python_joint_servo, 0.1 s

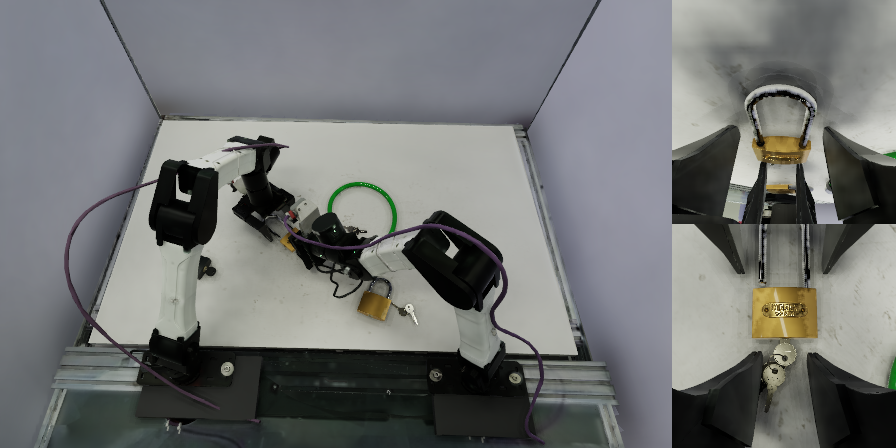R joints 52 114 54 26 2 1, 304 77 27, 54 64 -55, 76 -65 1, 38. L joints -16 129 97 -62 7 -67, 365 152 15, -11 -8 -99, 78 -63 -4, 76. Camera -188 -23 925, 53 2 -85, 3 -100 -1
right.servo_j([0.909, 1.984, 0.950, 0.451, 0.042, 0.016])
right.gripper.move(0.038)
left.servo_j([-0.282, 2.258, 1.693, -1.088, 0.118, -1.162])
left.gripper.move(0.076)

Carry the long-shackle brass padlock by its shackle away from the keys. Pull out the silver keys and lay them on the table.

right.servo_j([0.913, 2.005, 0.964, 0.454, 0.043, 0.022])
left.servo_j([-0.270, 2.256, 1.701, -1.064, 0.101, -1.133])
left.gripper.move(0.064)
